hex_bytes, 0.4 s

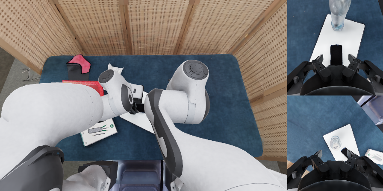R 124 648 225, -5 100 7, -77 1 -64, 85. L -29 775 253, 34 94 -4, -13 1 -99, 85. Camera 857, 0 93 37, 100 0 0

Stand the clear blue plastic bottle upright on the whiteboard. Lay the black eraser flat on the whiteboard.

7FD7FE7A78008008000008167FD7CF800800800000
